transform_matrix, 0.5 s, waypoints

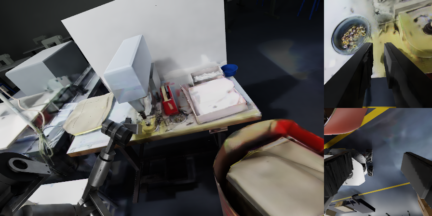R 501 -442 17, -21 2 -98, 0 -100 -2, 72. L 680 546 46, 52 39 -76, 35 -91 -23, 15. Base. Head 30 44. Camera 329 20 590, 61 50 -62, 42 -86 -28
right matrix: 0.978 0.003 -0.208 0.501 0.008 -1.000 0.024 -0.442 -0.207 -0.025 -0.978 0.017; gripper: 0.072
left matrix: 0.781 0.346 0.520 0.680 0.142 -0.909 0.392 0.546 0.608 -0.232 -0.759 0.046; gripper: 0.015
base: 0.000 0.000 0.000
head: 0.524 0.769

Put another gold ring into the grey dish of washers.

right matrix: 0.978 0.003 -0.207 0.501 0.008 -1.000 0.024 -0.442 -0.207 -0.025 -0.978 0.017
left matrix: 0.799 0.525 0.293 0.694 0.490 -0.851 0.189 0.649 0.348 -0.008 -0.937 0.026; gripper: 0.013
head: 0.522 0.767
